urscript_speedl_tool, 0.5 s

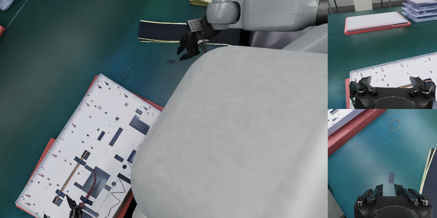R 64 987 369, -36 92 -12, -34 -1 94, 28. L -345 855 -182, -56 56 61, 74 0 67, 89. Camera 1059, 0 99 15, 100 0 0

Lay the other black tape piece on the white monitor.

speedl(in_tool([-0.008, 0.011, 0.002, -0.01, -0.01, 0.03]), a=5) # right
rq_move(173) # right
speedl(in_tool([0.000, 0.000, 0.000, 0.00, 0.00, 0.00]), a=5) # left
rq_move(0) # left
